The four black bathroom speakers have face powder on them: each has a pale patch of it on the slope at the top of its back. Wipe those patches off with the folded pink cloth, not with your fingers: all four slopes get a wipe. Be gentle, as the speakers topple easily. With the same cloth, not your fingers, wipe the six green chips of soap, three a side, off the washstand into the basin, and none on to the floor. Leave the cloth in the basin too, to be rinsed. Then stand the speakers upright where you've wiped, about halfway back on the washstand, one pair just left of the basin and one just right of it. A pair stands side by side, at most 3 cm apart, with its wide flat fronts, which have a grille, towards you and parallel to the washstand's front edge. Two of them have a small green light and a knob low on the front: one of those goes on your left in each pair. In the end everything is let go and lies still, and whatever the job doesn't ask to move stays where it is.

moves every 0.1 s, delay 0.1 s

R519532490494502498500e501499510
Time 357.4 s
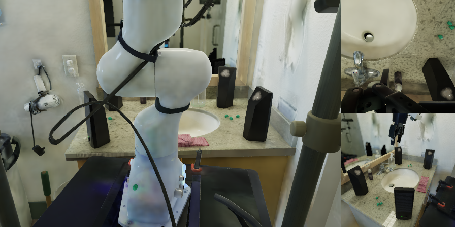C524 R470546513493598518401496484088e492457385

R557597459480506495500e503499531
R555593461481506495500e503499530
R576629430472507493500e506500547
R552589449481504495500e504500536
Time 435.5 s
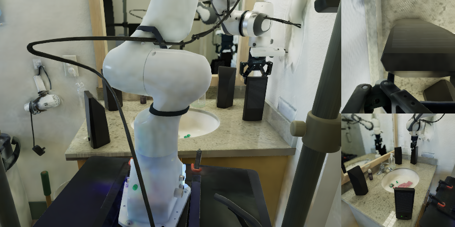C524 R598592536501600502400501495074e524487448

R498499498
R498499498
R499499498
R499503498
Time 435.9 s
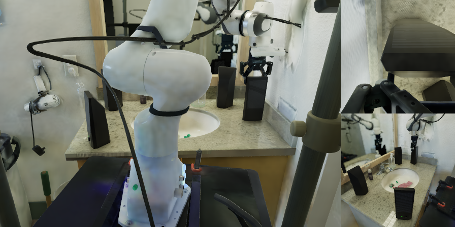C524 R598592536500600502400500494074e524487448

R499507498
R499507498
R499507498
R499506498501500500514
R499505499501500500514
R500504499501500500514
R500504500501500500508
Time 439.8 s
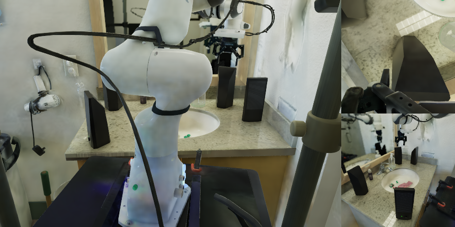C524 R571577564497600502408497539088e516495457

R497501505496505498500
R499501503496504498500
R500500502496504498500
R500500501496504498500
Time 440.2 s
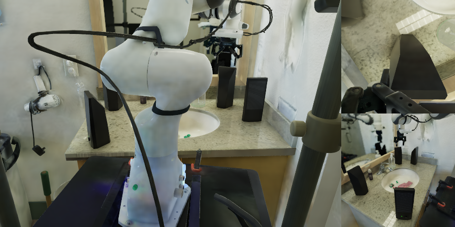C524 R570577566498600502409497541088e516497458

R500500500496503498500
R500500502497502498500
R500498504
R500497503
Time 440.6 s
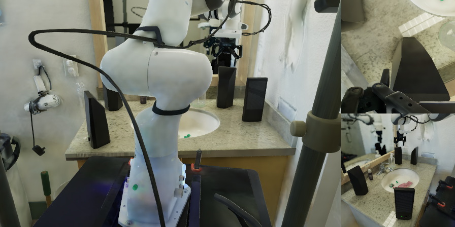C524 R569578565499600498410500543088e516498459

R501497502
R502500500
R501504499
R500508499500501501500
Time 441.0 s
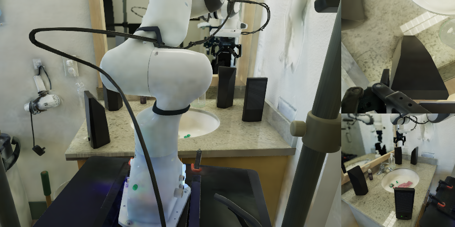C524 R569577566500600498410501544088e516500460

R500509499
R500510500
R500510500
R500510501
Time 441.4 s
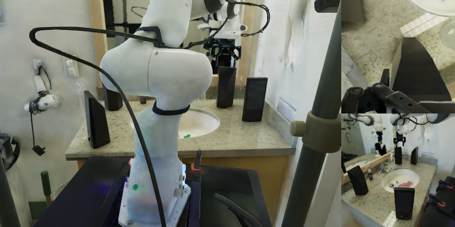C524 R569580566499600497410501544088e516501461

R501509502502501500500
R501509502
R501510503
R501511503
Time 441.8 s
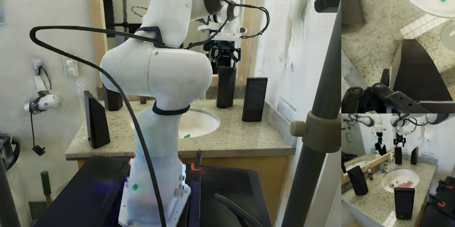C524 R569582565499600496411501545088e516502461

R501511503503501500500
R501512503
R501512503
R501512502
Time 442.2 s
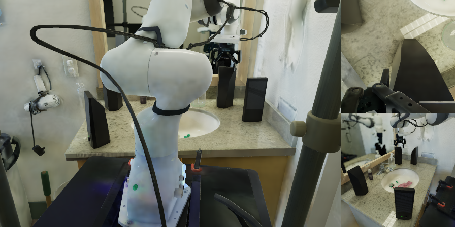C524 R569585566499600496411501546088e516503462

R501511502
R501511503
R502511503
R502511504
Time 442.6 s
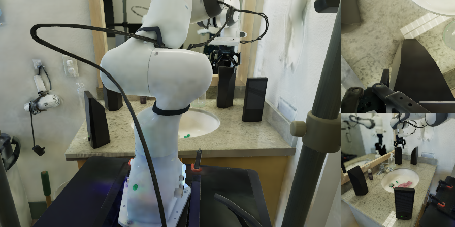C524 R569587566499600496411501546088e516504462

R502510504
R503510505
R503510506
R504511507
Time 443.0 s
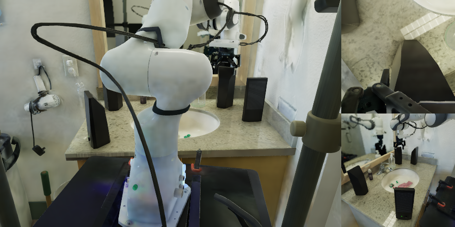C524 R569590566499600496411501546088e516505463

R504510507
R504507507503501500500
R504504506503501500500
R503502506503501500500
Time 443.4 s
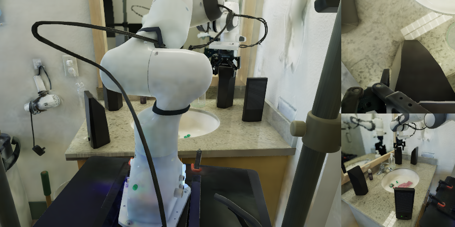C524 R569592567499600496411501546088e516507463

R503501505503500500500
R502501504
R502501504
R500502502
